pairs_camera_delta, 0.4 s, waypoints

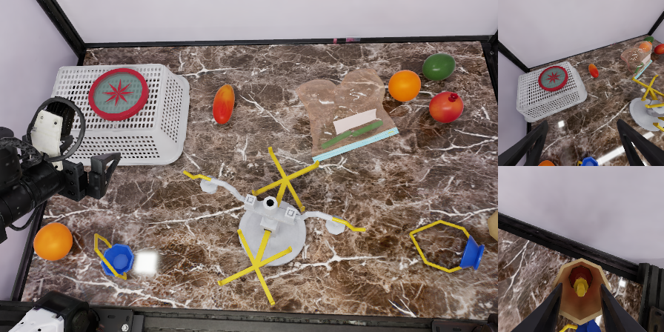R 543 79 703, 68 11 72, 31 85 -42, 52. L -266 -27 647, 34 -44 83, 92 32 -21, 94. Camera 850, -7 -41 -91

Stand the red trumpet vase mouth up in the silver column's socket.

R: position x=+0 y=+0 z=+0 rotation rx=+0.1 ry=+0.0 rz=+0.0 grip=-52 | L: position x=+0 y=+0 z=+0 grip=+1
